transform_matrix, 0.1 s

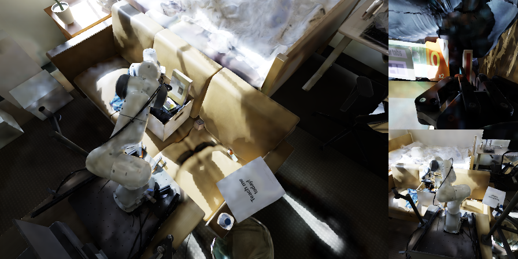R 518 493 -93, -9 2 -100, -7 100 2, 17. Camera 47 -350 1056, 33 31 -89, 68 -73 0
matrix: -0.993 -0.068 -0.094 0.518 -0.070 0.997 0.015 0.493 0.092 0.022 -0.995 -0.093; gripper: 0.017

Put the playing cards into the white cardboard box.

matrix: -0.996 -0.051 -0.071 0.525 -0.051 0.999 -0.006 0.490 0.071 -0.002 -0.997 -0.093; gripper: 0.000
